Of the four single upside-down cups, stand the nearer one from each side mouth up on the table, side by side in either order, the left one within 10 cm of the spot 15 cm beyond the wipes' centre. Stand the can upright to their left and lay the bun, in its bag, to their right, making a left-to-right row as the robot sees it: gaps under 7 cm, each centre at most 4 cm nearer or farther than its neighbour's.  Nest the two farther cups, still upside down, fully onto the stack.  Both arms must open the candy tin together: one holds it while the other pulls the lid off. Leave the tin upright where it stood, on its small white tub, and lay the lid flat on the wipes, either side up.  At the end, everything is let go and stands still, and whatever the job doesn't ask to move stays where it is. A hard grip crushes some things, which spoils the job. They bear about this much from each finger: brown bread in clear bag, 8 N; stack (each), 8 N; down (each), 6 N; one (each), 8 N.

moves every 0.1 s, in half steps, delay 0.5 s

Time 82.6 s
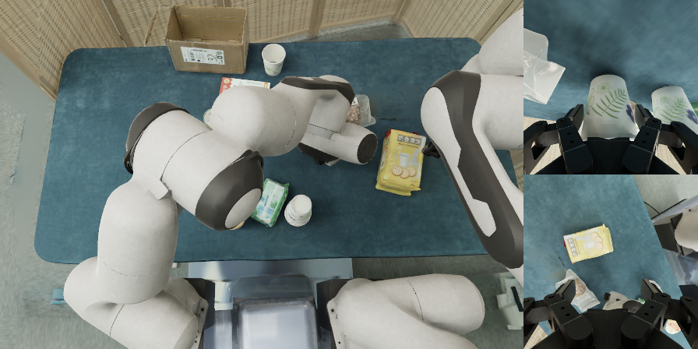C572 R587676328500600501454500411085e575605209 L521752374456571556421500438065e475624295

L500500500500500500516
L500500500500500500507
L507478491
L515456482
L519436470
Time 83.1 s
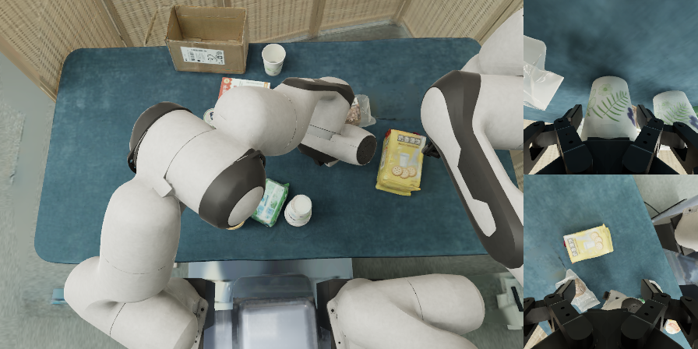C572 R587676328500600501454500411085e575605209 L521753374456571556421500438078e476624295

L515434467
L513444472
L497444475492498495500
L485440476485498488500
L472432476484498485500
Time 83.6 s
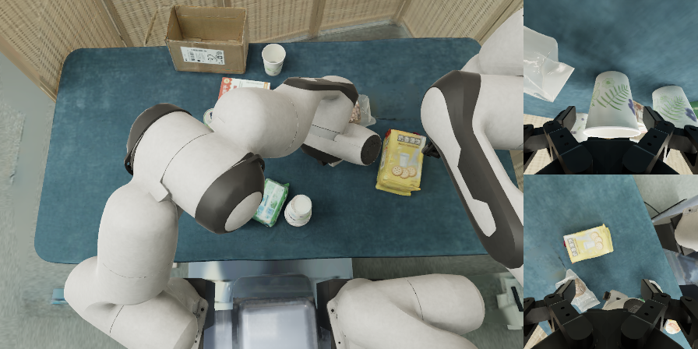C572 R587676328500600501454500411085e575605209 L525745372457571556421501439085e474621292

L479456484490500491500
L481468477486500490500
L476466470479498482500
L466452478480498482500
L457460476482498479500
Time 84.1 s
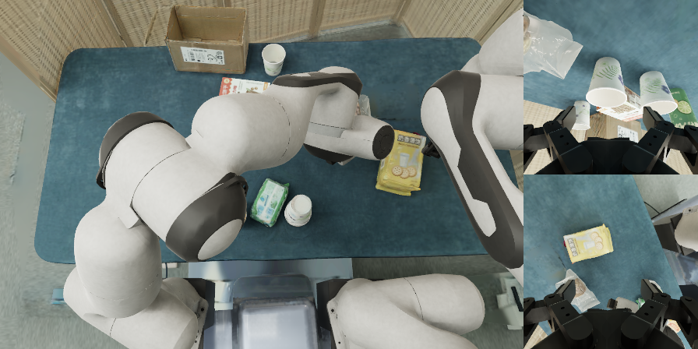C572 R587676328500600501454500411085e575605209 L524729366461577551422502437085e468611282

L464494460474498476500
L456506461470498471500
L448500470472498472500
R484518504500502500500 L458506462471498473500
R469538507500504500500 L461510459471498473500
